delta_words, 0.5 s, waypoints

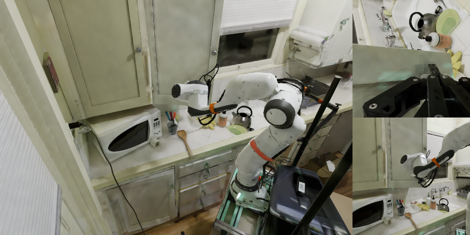R 190 686 1098, 55 54 63, -16 82 -56, 0. Camera 1095, 0 60 80, 100 0 0

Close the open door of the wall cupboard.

R right 2 down 6 away 103 tipaway 3 ccw 5 tipleft 3 open 1
